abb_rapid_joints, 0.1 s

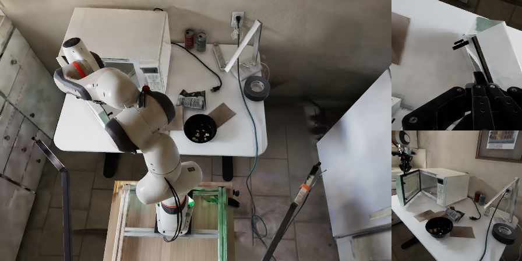R joints 24 7 17 -112 0 111 23, 406 365 302, -13 -5 -99, -31 95 -1, 0. Camera -294 -109 1428, 45 2 -89, 4 -100 0
MoveAbsJ [24.2,6.7,17.4,-112.3,-0.2,111.4,22.8], vmax, fine, tool0;
g_MoveTo 0.2;

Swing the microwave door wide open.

MoveAbsJ [28.2,12.2,20.8,-106.0,3.3,104.0,30.0], vmax, fine, tool0;
g_MoveTo 0.0;
